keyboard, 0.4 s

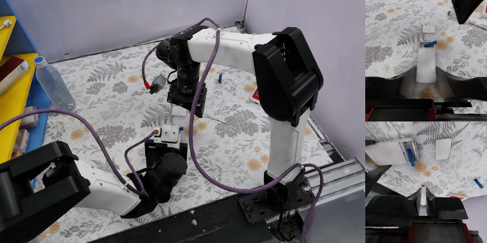R 43 618 467, -2 100 -1, 25 1 97, 12. L -42 678 367, 10 36 93, 99 0 -10, 54. Camera 702, 0 82 57, 100 0 0

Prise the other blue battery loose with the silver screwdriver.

R> d14 f32 w3 k1 e2 l5 x12 L> x15
